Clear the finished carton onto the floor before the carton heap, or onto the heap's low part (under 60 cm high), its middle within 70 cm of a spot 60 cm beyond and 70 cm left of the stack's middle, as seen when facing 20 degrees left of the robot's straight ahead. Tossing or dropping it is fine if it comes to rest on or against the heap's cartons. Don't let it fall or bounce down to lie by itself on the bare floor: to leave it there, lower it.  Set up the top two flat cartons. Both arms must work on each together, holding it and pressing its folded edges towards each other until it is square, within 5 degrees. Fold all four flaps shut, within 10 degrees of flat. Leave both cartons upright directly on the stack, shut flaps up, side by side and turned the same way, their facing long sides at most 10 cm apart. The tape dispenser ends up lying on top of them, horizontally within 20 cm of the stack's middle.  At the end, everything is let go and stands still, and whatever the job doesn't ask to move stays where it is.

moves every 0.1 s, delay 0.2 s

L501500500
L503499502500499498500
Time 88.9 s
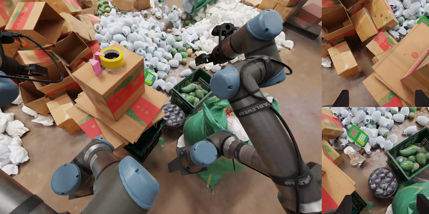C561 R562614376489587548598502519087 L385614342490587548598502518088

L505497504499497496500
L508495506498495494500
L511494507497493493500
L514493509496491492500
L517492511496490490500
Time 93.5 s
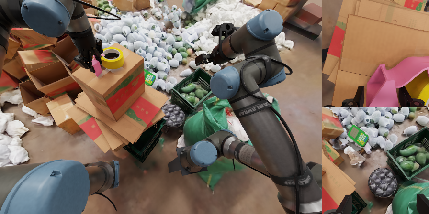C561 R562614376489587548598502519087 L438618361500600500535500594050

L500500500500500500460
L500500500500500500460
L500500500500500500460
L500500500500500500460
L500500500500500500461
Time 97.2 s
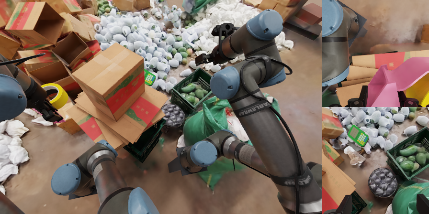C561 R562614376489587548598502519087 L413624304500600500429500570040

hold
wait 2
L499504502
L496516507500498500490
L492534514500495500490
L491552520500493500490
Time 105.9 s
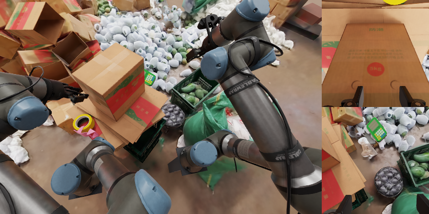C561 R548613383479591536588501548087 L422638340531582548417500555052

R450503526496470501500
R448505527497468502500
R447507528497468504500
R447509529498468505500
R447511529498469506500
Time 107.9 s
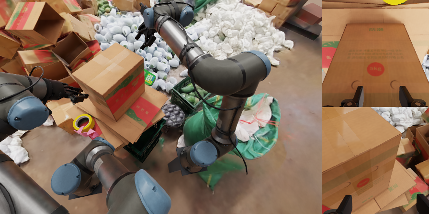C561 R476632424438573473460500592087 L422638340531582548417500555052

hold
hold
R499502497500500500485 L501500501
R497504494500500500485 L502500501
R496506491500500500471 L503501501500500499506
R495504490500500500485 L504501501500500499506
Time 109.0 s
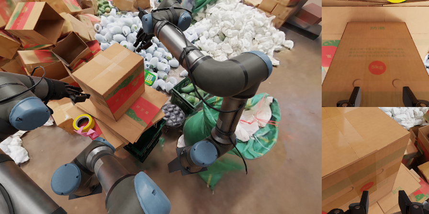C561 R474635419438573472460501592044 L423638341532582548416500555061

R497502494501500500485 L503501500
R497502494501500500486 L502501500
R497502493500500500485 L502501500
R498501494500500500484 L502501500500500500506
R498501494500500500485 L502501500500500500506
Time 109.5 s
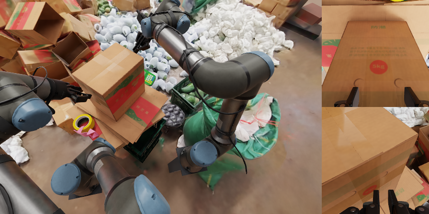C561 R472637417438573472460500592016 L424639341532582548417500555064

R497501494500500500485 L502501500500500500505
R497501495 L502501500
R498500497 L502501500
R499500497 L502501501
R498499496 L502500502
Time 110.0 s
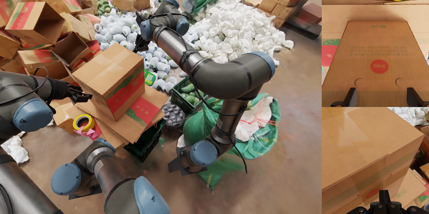C561 R471638415438573472460501592000 L425639342532582548416500555070

R498499496 L503501503
R498498496 L502501503
R499498497 L502501502
R498498497 L502501502
R498499497 L502500502
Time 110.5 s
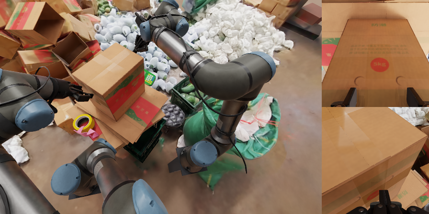C561 R471638414438573472460501592000 L425639343531582548416500555070

R498499496 L502501502
R499499496 L502501502
R499498497 L502501502
R499499497 L502501502
R498499497 L502501502
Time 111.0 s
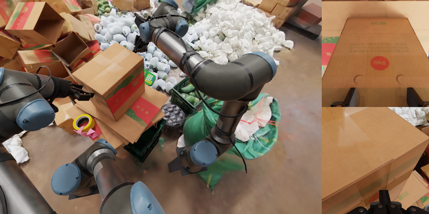C561 R470638412438573472460501592000 L426639344531582548416500555070

R498499497 L502501502
R498498497 L502501502
R499498498
R500499498
hold
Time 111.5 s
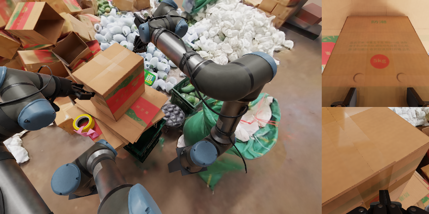C561 R469638412438573472460501592000 L427639345531582548416500555070

hold
hold
hold
hold
hold
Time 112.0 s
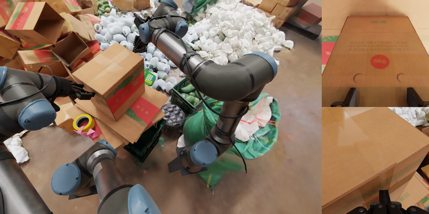C561 R469638411438573472460501592000 L427639345531582548416500555070

R499500500
R499500499 L501500501
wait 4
R499500499
L500500501
hold
hold
hold
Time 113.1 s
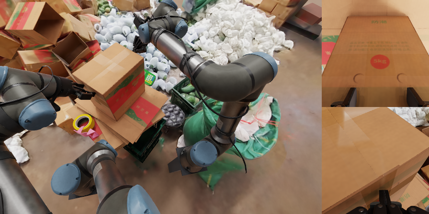C561 R469638411438573472460501592000 L427639345532582548417500555070

hold
R500500499 L501500501
R499500498 L501500502
hold
R499499499
R498499498
R499499499
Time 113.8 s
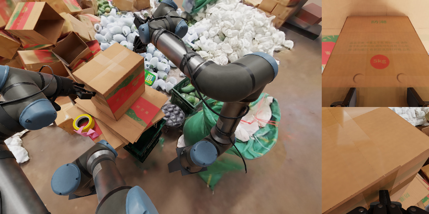C561 R469638411438574473460500592000 L427639345531582548417500555071

R498499498
R498499498
R498500498
R498500498
R498499498
R498499498
R499499498
R499499498
R498499498
R498499498 L501498501
R498498498 L501497501
R498493498 L501493501
R498489498 L501489501
R498486498 L501486501
R498486498 L501486501
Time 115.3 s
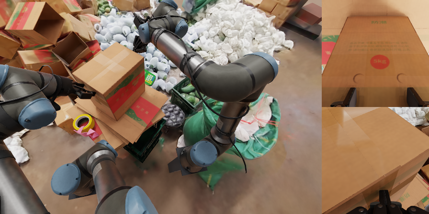C561 R469638411438574473460500592000 L427639345531582547416500555070

R498490498 L501490501
R498495498 L501495501
R498498498 L501498501
R498499498 L500498501
R498499498 L500498501
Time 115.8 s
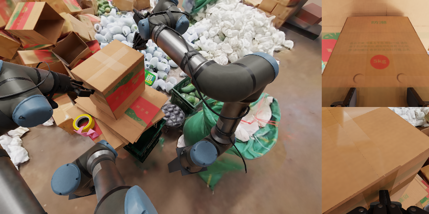C561 R469633411438574473460500592000 L427635345531582547416500555070

R498499498 L500498501
R498499498 L501498501
R498499498 L501498501
R498499498 L501498501
R498499498 L500498501
R498499498 L500498501
R498499498 L500498501
R498499498 L501498501
R498499498 L501498501
R494499499 L495498503
R490499500500501501500 L490498505
R486499501 L485498507501501500500
R485501502499502500500 L486498508
R485501502 L485497508501502500500
R485501502 L486497507
R485501501500501501500 L486497507501502499500
R486501501 L487498507
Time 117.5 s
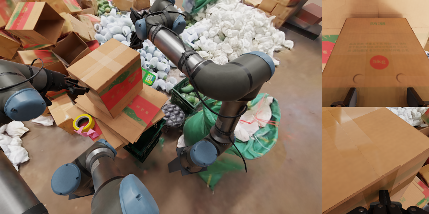C561 R464633412437574475463500593000 L421635348532582547417500556070

R486501501 L487498507501502499500
R486500501499501500500 L487498507
R485501501 L486497508501502500500
R485501501 L486497508
R485501501499501500500 L485497508500502500500
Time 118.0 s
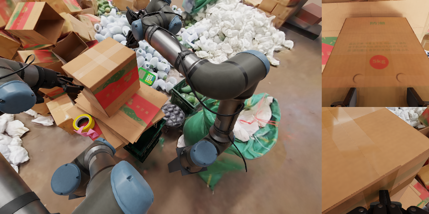C561 R459633414436573476464499593000 L415635350533582546419500558070

R484500501 L485498507
R484501501 L485498507500502500500
R485501501500501500500 L487498506
R486501500 L487498506501502500500
R486501500 L487498507
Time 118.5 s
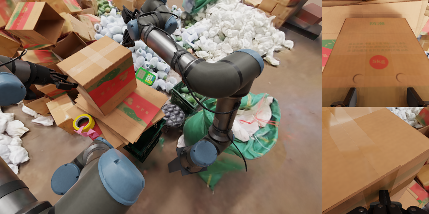C561 R454633415436574477467500594000 L408635353534582545420500560070

R485501501499501501500 L486498507501502500500
R484501501 L486498508
R484500501 L485498507501502500500
R484500501499501500500 L485498507
R484501501 L485498507501502499500
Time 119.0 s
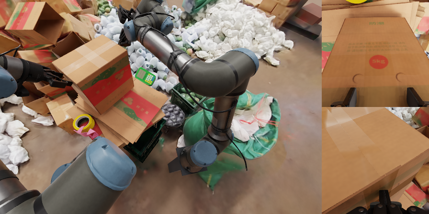C561 R448633417435573480469499595000 L401635356535582544422500562070

R486501501 L487498507
R486501501500501500500 L487498507501502500500
R486501501 L487497507
R484501501 L485498507
R484501500499501500500 L485498507500501500500
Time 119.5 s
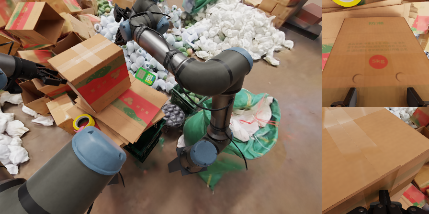C561 R443633418435574481472500596000 L394635358537582544423500564070

R484501500 L485498507500502500500
R485501500 L486498508
R484501501499501501500 L486498508501502499500
R485501500 L487498507
R485501500 L487498507
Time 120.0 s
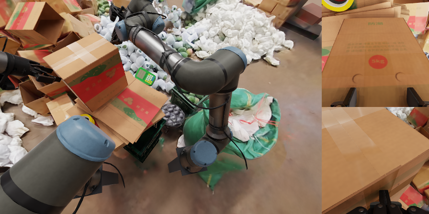C561 R437633420435574482474500596000 L387635361538582542425500566070

R485501500500500500500 L487498507501501500500
R484502500500501500500 L486498508
R484501500 L486498507501502500500
R484501500499501500500 L486498507
R484501500 L485498507500502500500
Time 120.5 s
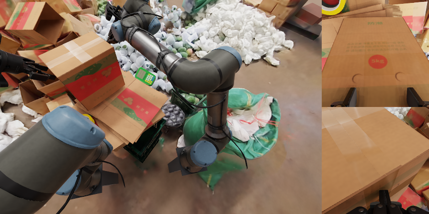C561 R432633421434573484476499597000 L380635364539582542426500568070

R484502500499501500500 L485498508
R485501500 L487498507500502500500
R485501500499501500500 L488498507
R484501500499501500500 L487498507501502500500
R484502500 L486499507
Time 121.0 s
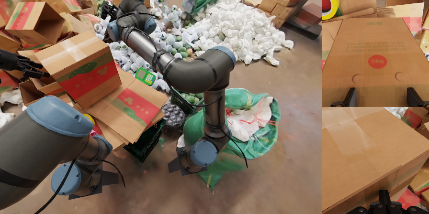C561 R427633423434574486478500598000 L374634367540582541428500569070

R483501500500501501500 L486498507501502500500
R484501500 L486498507
R484501500 L486498508501502500500
R484501500500501500500 L486499507
R485501500 L487499507500502500500
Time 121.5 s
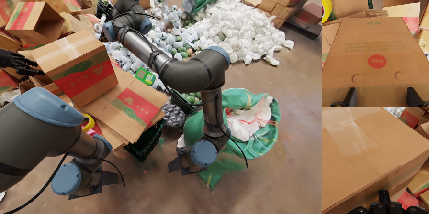C561 R421633424433573487481499598000 L367634369540582540430500571070

R484501499 L487498507
R484501500500500501500 L487498507501502500500
R484501500500501501500 L486498507
R484501500 L486498508502502500500
R484501500500501501500 L486497508
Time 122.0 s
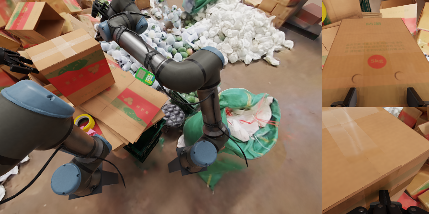C561 R416633426433573489483499599000 L360634372541582539432499573070

R484501500 L486498508501502500500
R484501500500501501500 L486498507
R485501500 L487498507501502501500
R485501500500501501500 L487498507
R484501500501501501500 L487498507502502501500
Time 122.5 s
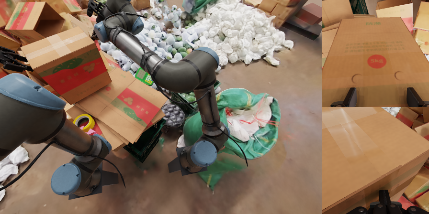C561 R410632427432572492485498599000 L353634375542582539433498575070

R483501500 L486498508
R483501500501501501500 L486498508502502501500
R484501500 L486498508
R484501500501501502500 L486498507502502501500
R484501500 L486498507
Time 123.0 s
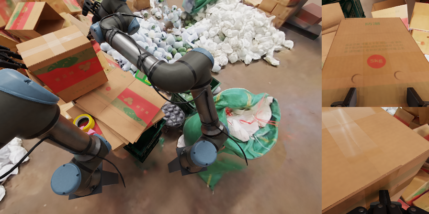C561 R405632428431572494488496599000 L347634377541582539435496576070

R485501500501501501500 L487498507502502501500
R485503500501501501500 L488498508
R485503500 L487499508503502501500
R484503500501501502500 L486499508503501501500
R483502500501501501500 L486499508503502501500
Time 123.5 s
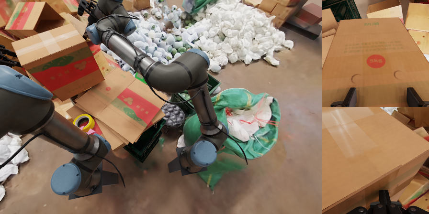C561 R399632430429570498491494599000 L340634380541582540437493578070

R484503500502501501500 L486499508
R484503500501501501500 L486499508502502501500
R484503499501501502500 L487500508
R484502500 L487499508502502501500
R485504500501501501500 L487500508502501501500
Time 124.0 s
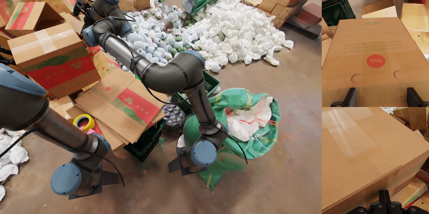C561 R393632431428569502493491599000 L333634383540582541439490579070

R484504499502501501500 L487501507503502501500
R484505499 L487502508503501501500
R484506500502500501500 L487502508503502501500
R484506500501501502500 L487501508
R484506499 L486501508502502501500
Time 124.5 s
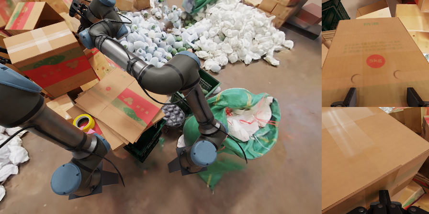C561 R388633432427568505496488599000 L327635386540581543441486580070

R484505500501501502500 L487502508502502501500
R485505499 L489502507502502501500
R486506499502501501500 L489503507503501501500
R485508499502501501500 L489504507
R485510499 L488506508503501501500
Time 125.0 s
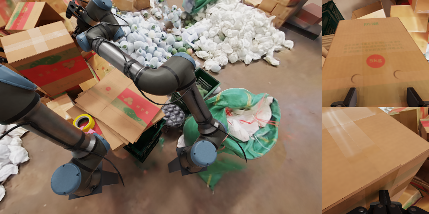C561 R382635434425566509498485599000 L320637389539581544444483581070

R485511499501500501500 L488506508502502501500
R485509499502500502500 L488505508503502501500
R484509499 L488505508502502501500
R484509499502501502500 L488506507502502501500
R486508499 L490505507
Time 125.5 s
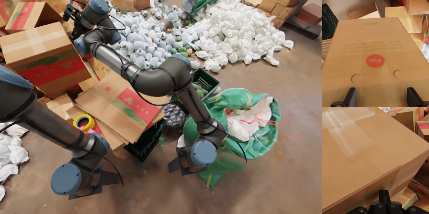C561 R377638435424564512501482598000 L314640392538580546446479581070

R487509498 L491506506502501501500
R487512498501500501500 L491507506502501501500
R486513498 L491509507503502501500
R486513499502501501500 L491510507
R486513499 L490509507503501501500
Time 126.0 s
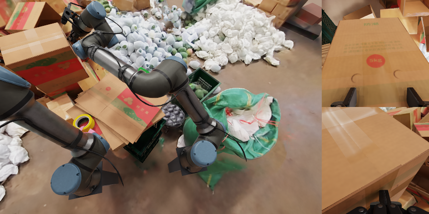C561 R372641436423562515503480598000 L308643394537580547448476582070

R486512498502501501500 L490509507
R486513498 L490509507502502501500
R488511498501500502500 L492508506
R488513497501500501500 L493509505502502500500
R489514497 L494511504
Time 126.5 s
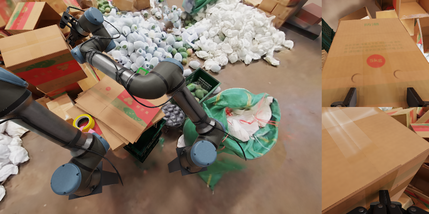C561 R368646438423561519506477597000 L303648397537579549450473582070

R489517497 L494513505502501500500
R489517498500500501500 L495513506
R489515498 L494513506502501501500
R489516497501500501500 L494513505
R489517497 L494513505
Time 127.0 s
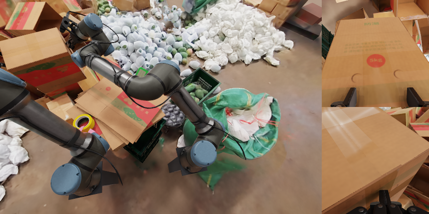C561 R365651438422560521507476597000 L299653398537579550451471582070

R491512497501500501500 L497510504501501500500
R493514497 L498510504
R494515496 L499511503
R493517496 L499515503
R493519496 L499516503
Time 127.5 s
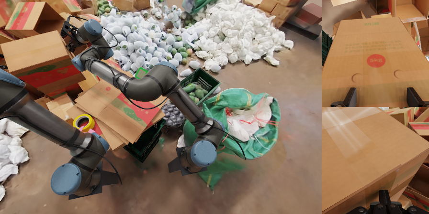C561 R362657439422558522508474596000 L296659399537578550452469582070

R493519496 L499516503
R493519496 L499516503501501499500
R493519496500500500500 L499515503
R494517496 L499513503
R494517495 L499514503
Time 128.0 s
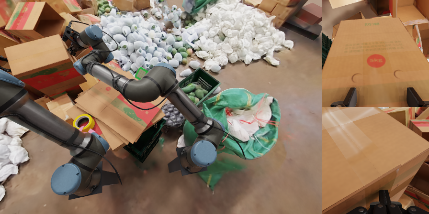C561 R361664439422558522508474596000 L295666400537578550452469582070

R494518496 L500515503500501500500
R494520496 L500516503
R494519496 L500516503
R494518496 L500516503
R494519496 L500517503
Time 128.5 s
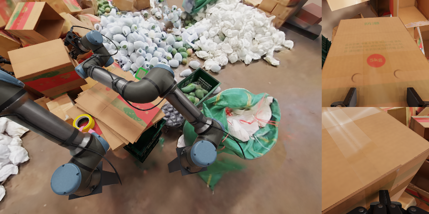C561 R360671440422558523509474596000 L294672401537578550453469583070

R494519496 L500516502
R494517496 L500515502
R494516496500500500500 L500514502
R494514496 L500513502
R495513496 L501512502
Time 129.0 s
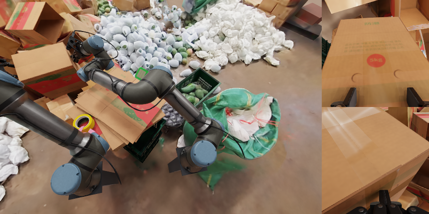C561 R359678440422558523509474596000 L293679401537578550453469583070

R495513495 L501510502
R495511495 L501509502500501500500
R495511495 L501508502
R495510496 L501508502
R495509496 L502507503
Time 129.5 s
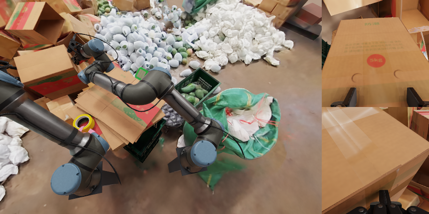C561 R358682440422558524510474596000 L292684401537578550453469583070

R496508496 L502507502
R496507496 L502506502
R496507496 L502505502
R496507496 L502505502
R496506495 L502504502
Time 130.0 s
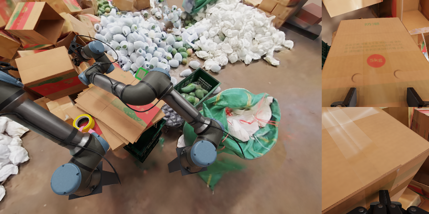C561 R358686440422558524510474596000 L291687402537578550454469583070

R496505496 L502504502
R496505496 L502504502
R496506496 L502504502
R496505495 L503503502
R496505496 L503503502
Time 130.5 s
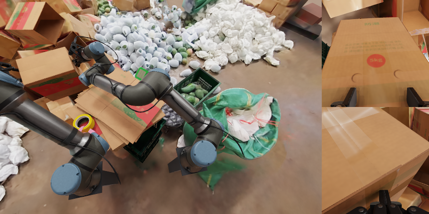C561 R357688440422558524510474596000 L291689402537578550454469583070

R496505496 L502503502
R496505495 L502503502
R496504495 L502503502
R496504495 L502502502
R496505496 L502503502
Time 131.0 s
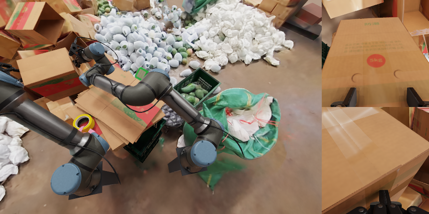C561 R357689440422558524510474596000 L291691402537578550454469583070

R496505496 L502503502
R496505496 L502503502
R496503495 L503502502
R496502495 L503501502
R496502495 L503500502
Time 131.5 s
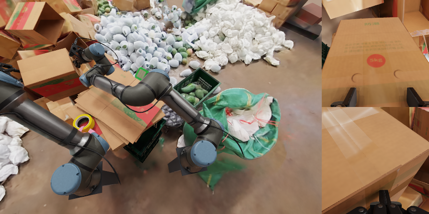C561 R357690440422558524510474596000 L290692402537578550454469583070

R496502495 L503500502
R496502495 L503500502
R497502495 L503500502
R497502495 L503500502
R496502495 L503500502
R496500496 L503500502
R496500496 L503500502
R497502495 L503500501
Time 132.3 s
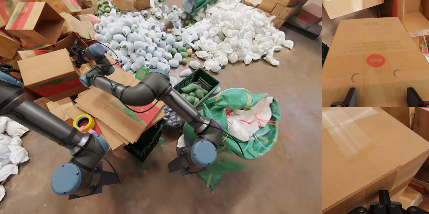C561 R357690440422558524510474596000 L290692402537578550454469583070

R497502495 L503500501
R497502495 L503500502
R496500495 L503499502
R496500495 L503499502
R500497498 L498496499
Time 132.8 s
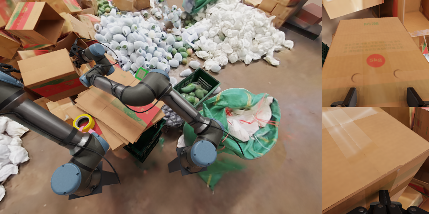C561 R357691440423559524510474596000 L290692402537578550454469583070

R505493500 L494492497
R509490502 L490489495
R512488507 L488490494
R509491506 L490493495
R505496504 L495497497
R502499502 L498499499
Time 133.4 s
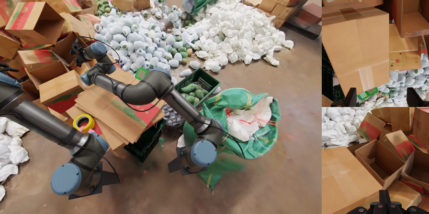C561 R360688441422558523509474596000 L287688400538578550454469583070

hold
hold
hold
hold
hold
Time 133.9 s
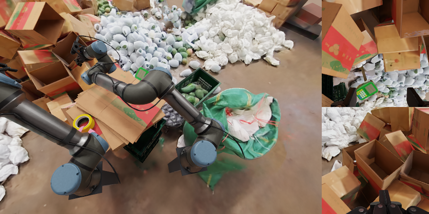C561 R360687441422558523509474596000 L287688400538578550454469583070

hold
hold
hold
hold
hold
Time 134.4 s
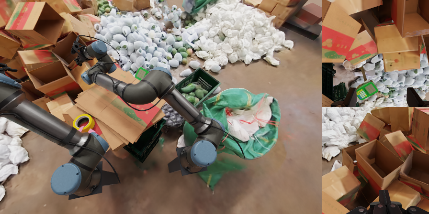C561 R361687441422558523509474596000 L287688400538578550454469583070

R501500498499501500500
R503497494498502499500
R506491488496502498500
R509484480495502496500
R514481473493503495500
R520478467492504493500
R527476461490505492500
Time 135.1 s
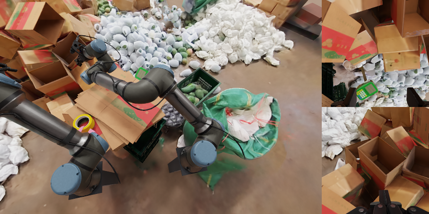C561 R364684437425562522511479597000 L287688400538578550454469583070

R536475454489506491500
R545476447489507490500
R554478441489507489500
R564481437489507488500
R574485433488508487500
